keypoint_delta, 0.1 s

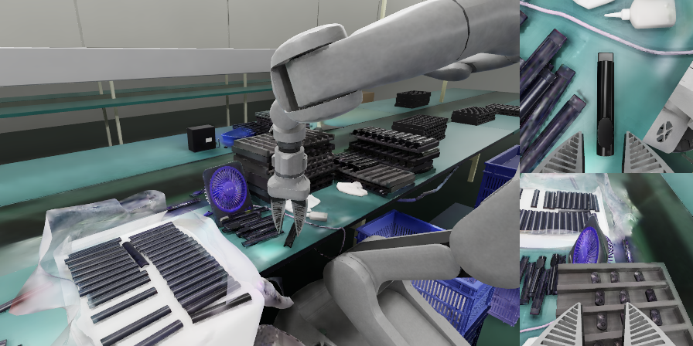R 60 255 1031, -65 70 -30, -53 -14 83, 43. L 79 448 745, 4 99 13, 95 0 -30, 41. Camera 490, 0 36 93, 100 0 0

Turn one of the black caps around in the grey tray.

R499503500496499509506502492 L500500500495500502504500499
